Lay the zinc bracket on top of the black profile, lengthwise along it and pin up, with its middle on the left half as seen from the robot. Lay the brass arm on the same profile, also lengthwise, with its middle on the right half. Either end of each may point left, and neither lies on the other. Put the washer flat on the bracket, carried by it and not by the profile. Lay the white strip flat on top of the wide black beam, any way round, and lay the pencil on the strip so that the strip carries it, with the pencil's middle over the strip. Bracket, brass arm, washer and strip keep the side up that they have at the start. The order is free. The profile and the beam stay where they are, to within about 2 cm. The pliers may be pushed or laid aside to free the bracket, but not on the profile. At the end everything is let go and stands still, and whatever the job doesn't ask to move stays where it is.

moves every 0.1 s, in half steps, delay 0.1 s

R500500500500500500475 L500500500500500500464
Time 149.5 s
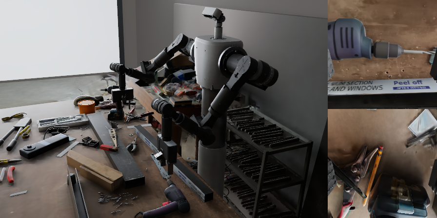C520 R431696786500600501406501466080e474654852 L504693579500600497463503593080e554673629

R496498502500500500476 L501500498500500500464
R496498502500502500492 L501500498500500500481
R496498502
R496498502
R496498502
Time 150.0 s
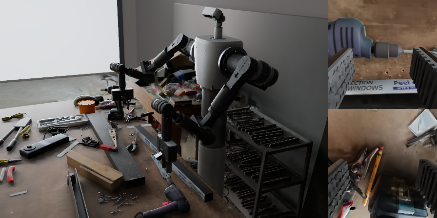C520 R431696786500600501406501467057e474654852 L504693579500600497463502593045e554673629

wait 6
L495500507500508500500e502502501
L482500526497528500500e506506502
L467502550497552500500e512510501
L460506577497572500500e516514502
L459508600498588499500e519516504
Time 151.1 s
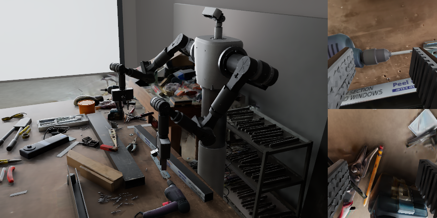C520 R431696786500600501406501467056e474654852 L497694590498600496500504600045e556674629

L466514621498598496500e520516507
L477520633498602496500e523518509
L493524639501600496500e523518509
L507526632502592494500e523516509
L516524616502580494500e519514508
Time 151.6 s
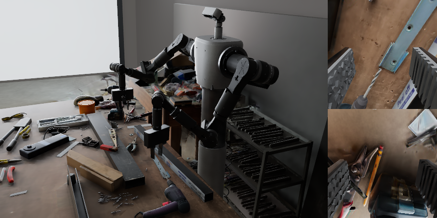C520 R431696786500600501406501467056e474654852 L491698625498600499582502558045e560678631

L518518589502560497500e516510509
L515512552501534498500e511508505
L506506519501512498500e504502501
L502502504
hold
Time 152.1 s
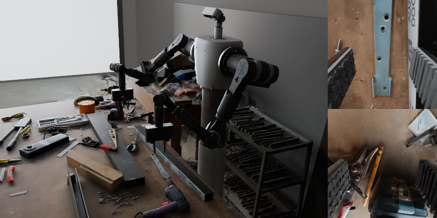C520 R431696786500600501406501467056e474654852 L494701638500600500595500531045e563680629

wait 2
L493504500498500503500e500500483
L476516503497504508500e498498440
L469536503496508509500e497490390
L485558497495506504500e497478358
L512572486496502495500e500466354
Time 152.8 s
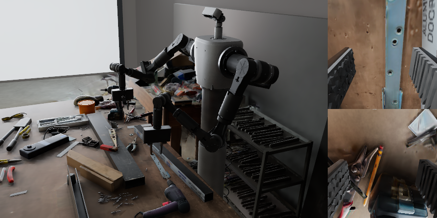C520 R431696786500600501406501467056e474654852 L489708642495600501596505528045e563678615

L532570476497498490500e504464376
L531548473497496490500e506474419
L514520480e503488465
L500502493
hold
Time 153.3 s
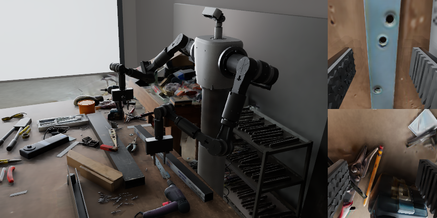C520 R431696786500600501406501467056e474654852 L494718638500600500595500530045e563673594

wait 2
L500506500
L502512501
L502514501
L500512503e513518524
L502510501e515520528
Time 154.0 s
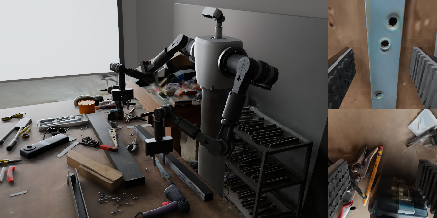C520 R431696786500600501406501467056e474654852 L494721638500600499596500530045e564673595

L501510508
L500510503
L502508501
L500504500500500500460
L504506501500500500460e508508510
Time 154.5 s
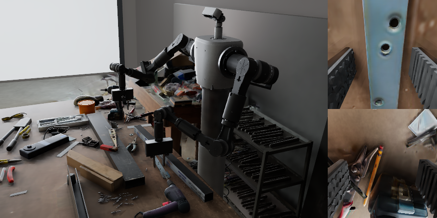C520 R431696786500600501406501467056e474654852 L494722639500600500595500530030e565675598

L503502500500500500471e508508510
L500500500500500500471
L500500500500500500471
hold
hold
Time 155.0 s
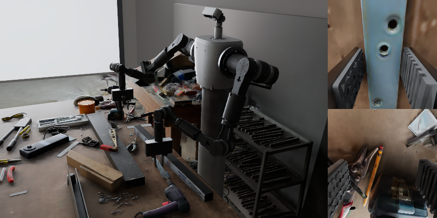C520 R431696786500600501406501467056e474654852 L493722638500600500595500530030e566676600

hold
L503492507500496500490
L505484511500490500490
L502480511500490500490
L498476510500492500490
L497474508
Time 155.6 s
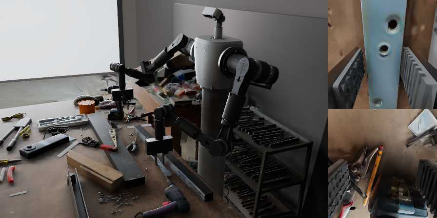C520 R431696786500600501406501467056e474654852 L495719640501600499593500537030e565676602

L498474503e496504517
L497474500e497502515
L497474505
L499474502
L497474500
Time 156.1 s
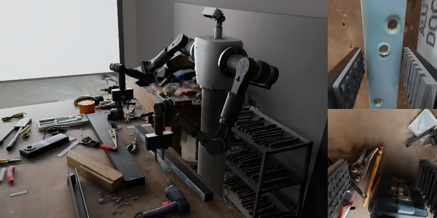C520 R431696786500600501406501467056e474654852 L494712640500600499593500537030e563676604

L499474502
L499474502
L497474500
L497472500
L497484500
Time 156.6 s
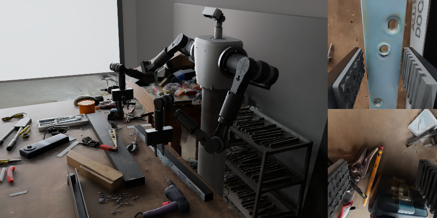C520 R431696786500600501406501467056e474654852 L494705640500600499593500537030e561675605

L497496500
hold
hold
L510498507502496501490e502498490
L529498521502490501490e506492467
L550500526500488500490e507488451
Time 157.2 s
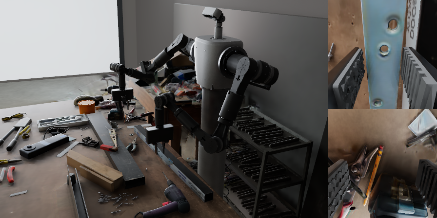C520 R431696786500600501406501467056e474654852 L497704643500600500591500541030e560674603

L545502517498492499490e507488459
L520502502e502494480
L504500498
hold
hold
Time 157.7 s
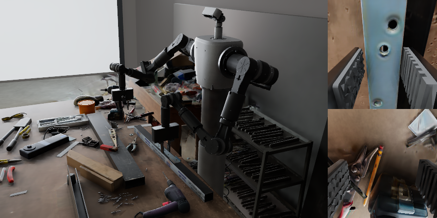C520 R431696786500600501406501467056e474654852 L503704645500600500589500545030e562673597

hold
L509504504
L519510508500502500490
L522514511
L520512509e527530534
L513508506e524530542
L512512514503502500490
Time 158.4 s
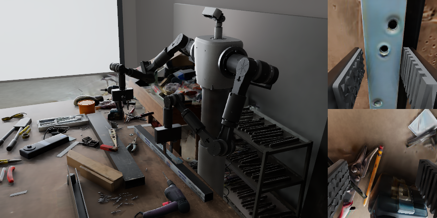C520 R431696786500600501406501467056e474654852 L507707647500600499590500544030e566676600

L510514507
L508514503e518518523
L504514501e518520530
L504514508
L502508504
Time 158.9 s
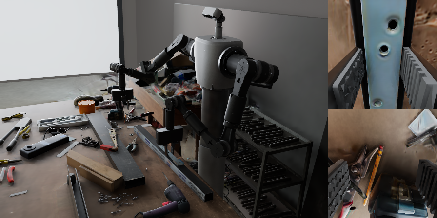C520 R431696786500600501406501467056e474654852 L508710647500600500590500543030e570680605

L500504500500500500514
L500502500500500500512e505506513
L500500500500500500507e505506513
hold
hold
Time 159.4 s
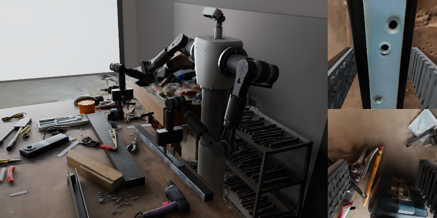C520 R431696786500600501406501467056e474654852 L508710648499600500590501543043e570681607

hold
L500492500
L500484500
L500480500
L500480500e499510543
L498480503500500500537e511522586
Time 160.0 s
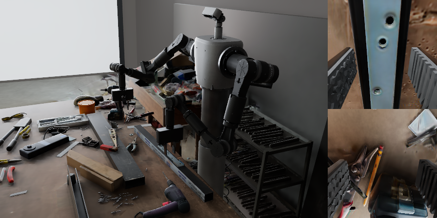C520 R431696786500600501406501467056e474654852 L508707646500600498591501542043e570682612

L501480513504498501537e520524624
L502488511504498501520
L507500522507498497500e501502513
L503502507e492496473
L499500492
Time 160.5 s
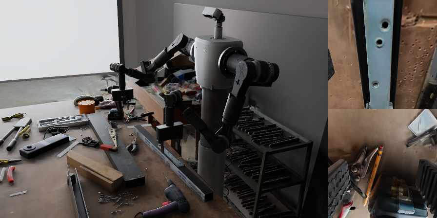C520 R431696786500600501406501467056e474654852 L508704648501600500591499543080e573685629

hold
hold
hold
hold
L498500474498496499500e503500500
L492500411498490496500e498496464
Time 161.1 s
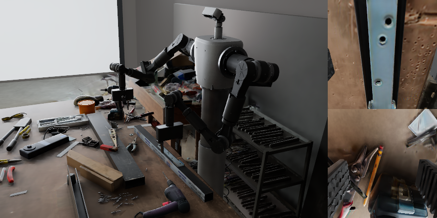C520 R431696786500600501406501467056e474654852 L508704645501600499590500543080e572684623

L486490343499480494500e492486414
L484472293498474499500e490474383
L488454284498472503500e494468381
L496446314498474506500e495466399
L499458380498484506500e497474434
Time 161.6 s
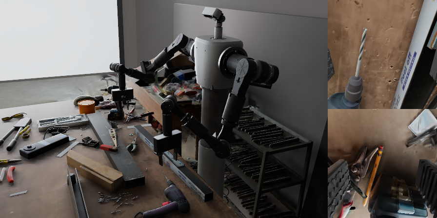C520 R431696786500600501406501467056e474654852 L506697599501600501580499561080e571680605

L499480450499494502500e498488472
L500496490
hold
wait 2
R501500496499494502500e499498502
R505498486499480502500e493490503
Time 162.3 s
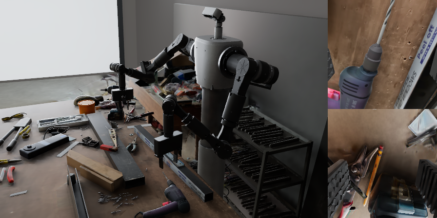C520 R430696786500600501406500466056e474653852 L506694593500600500578500563080e571677599

R511498474500464503500e488480504
R515498464501450506500e481472506
R526500460501438506500e479464509
R533502460501430506500e476456513
R540506467502424504500e475452514
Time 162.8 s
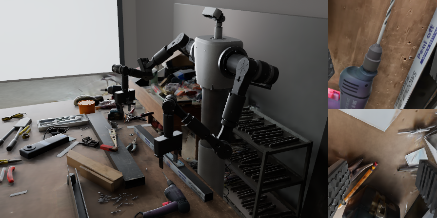C520 R437697776497600499436497423056e470646854 L506694593500600500578500563080e571677599

R548510477503422502500e476448517
R552512485503424500500e477446518
R554514496504428498500e480446518
R554516506504434498500e483450517
R550516513504444498500e486454517
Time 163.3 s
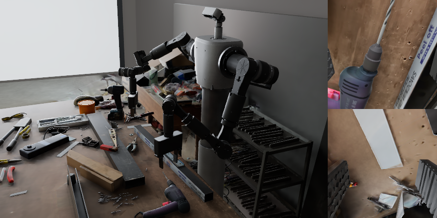C520 R452701772499600499503499400056e464634858 L506694593500600500578500563080e571677599

R542514517504456498500e488460514
R531510515504466498500e493470510
R518504510501480498500e497482505
R505500503e498492503
hold
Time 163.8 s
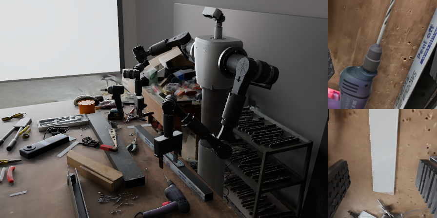C520 R459703775501600500529500404056e463627860 L506694593500600500578500563080e571677599

hold
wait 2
R497530498e503514492
R493588493e512542486
R497602498e515546486
R507554500e507526490
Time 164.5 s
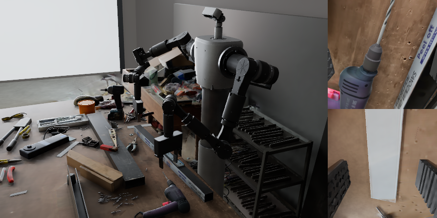C520 R457716774500600500529500404056e464630860 L506694593500600500578500563080e571677599

R506512502
hold
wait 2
R501506498
R502512497
R501512498
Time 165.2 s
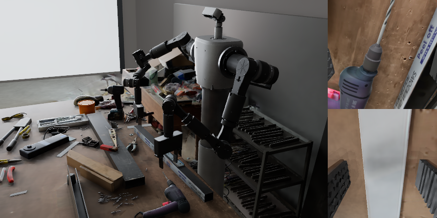C520 R458719774500600500529500404056e465633859 L506694593500600500578500563080e571677599

R503512500
R501510498
R501510498
R502510501e493492495
R502508501e493490495
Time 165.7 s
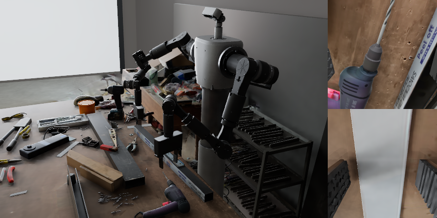C520 R458722774501600500530500404056e465634858 L506694593500600500578500563080e571677599

R500500500
R500500500
R500492497
R500492500
hold
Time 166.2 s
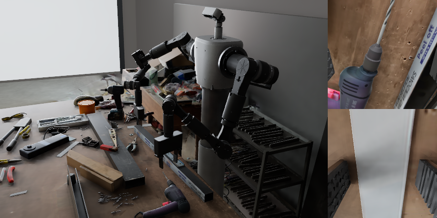C520 R458721774501600500529500404056e464633858 L506694593500600500578500563080e571677599

hold
R498502499
R497504500
R499504502
R500504500
R497504500
R499502502498500499460
R500502500498500499460e497490500
R500502500500500500461e494492498
R499500502502500501461
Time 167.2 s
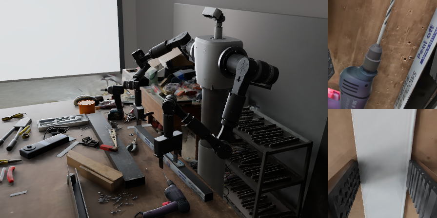C520 R458722773501600499530499405040e464632858 L506694593500600500578500563080e571677599

R500500500500500500461
R500490500
R499478502
R498474499
R498474499
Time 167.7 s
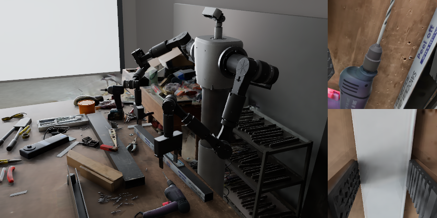C520 R458719774502600500530499405040e463630858 L506694593500600500578500563080e571677599

R498474499
R498474499
R498474499e488474499
R497472500e488470499
R496472502
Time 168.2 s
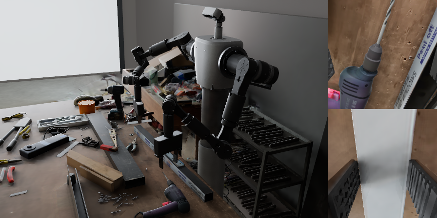C520 R458712773502600499530499404040e462626859 L506694593500600500578500563080e571677599

R497474500
R498474499
R498474499
R498474499
R497472500e488470499
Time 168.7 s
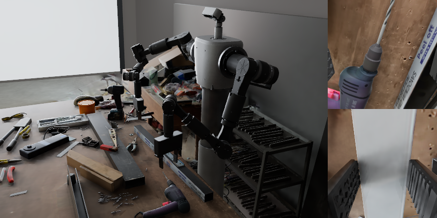C520 R458705774502600500530499405040e460622859 L506694593500600500578500563080e571677599

R497484500e491474499
R496494499
hold
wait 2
R491500499502504501490e498498496
R466500493500514503490e495500489
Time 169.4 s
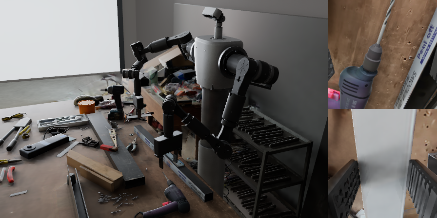C520 R458703774501600500528499404040e459619858 L506694593500600500578500563080e571677599

R433502484499528504490e493502483
R402500480499540504490e490504473
R382498476498550506490e487504464
R370496479498560506490e486504458
R366494486498564503490e485504452
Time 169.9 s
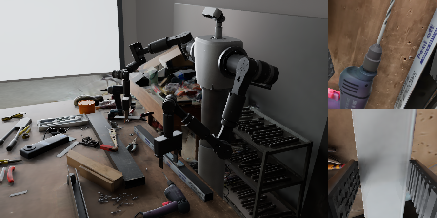C520 R431704770496600500487500401040e456620851 L506694593500600500578500563080e571677599

R368494490496568502490e484504450
R376494498497570500490e485502448
R389496505496568499490e486502446
R405500509497564498490e489500450
R424504515497558493490e490500451
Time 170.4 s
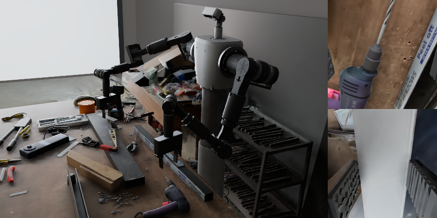C520 R399703771496600501429498430040e453621839 L506694593500600500578500563080e571677599

R440504512497552493490e491500457
R459506510498544496490e494498467
R474504506498530496490e496498475
R487502505500516497490e497498483
R496500499498506499490e500500493
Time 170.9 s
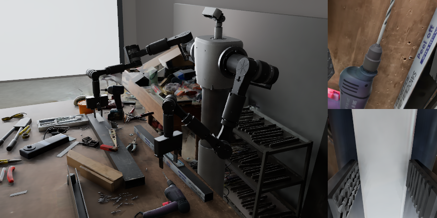C520 R388705775501600500409501459040e451621831 L506694593500600500578500563080e571677599

hold
hold
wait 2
R500510500
R500518500
R500514500
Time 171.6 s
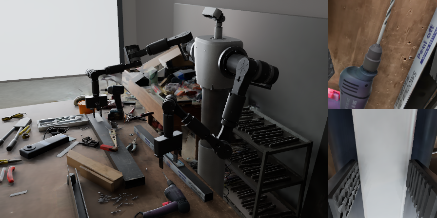C520 R388705774500600499408500460039e451621831 L506694593500600500578500563080e571677599

R500514500
R500516500
R503514500
R501512498
R500512500
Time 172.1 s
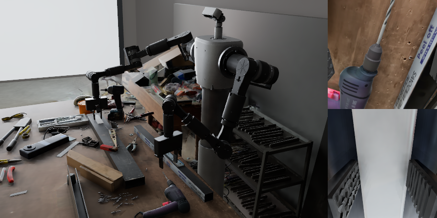C520 R388709774500600500408500460039e452622830 L506694593500600500578500563080e571677599

R501506498500500500514
R501502498500500500514
R500500500500500500509
hold
hold
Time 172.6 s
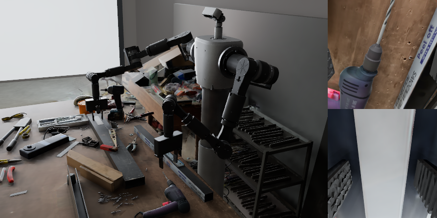C520 R388709774500600500408500460053e452623829 L506694593500600500578500563080e571677599

hold
R500488500
R500476500
R499472502500500500461
R497470500500500500461
R497482500500500500478
R497494500500500500495
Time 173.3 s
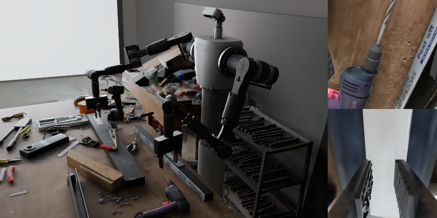C520 R388705774501600500409501459016e451621830 L506694593500600500578500563080e571677599

R500500500
hold
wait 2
R504500501500502500500e501502506
R513498502500506503500e503504520
R525500506500512503500e507506535
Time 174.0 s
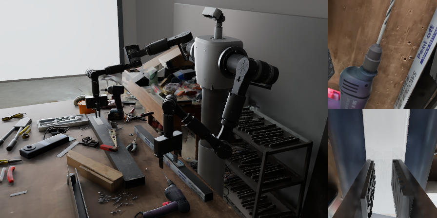C520 R389703773500600500408500462014e452621833 L506694593500600500578500563080e571677599

R541500512499516502500e510510549
R556502518499518502500e516512560
R570504522500518503500e519510567
R583504524502520501500e522508569
R594504527501520498500e525506569
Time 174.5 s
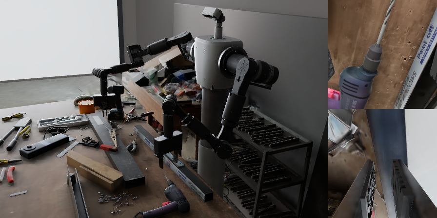C520 R405703777498600499402498480014e456623847 L506694593500600500578500563080e571677599

R597506529500518497500e526504567
R596504531501516498500e527502563
R585502528501514498500e522500552
R567502523500510497500e517498539
R540502516e511498522
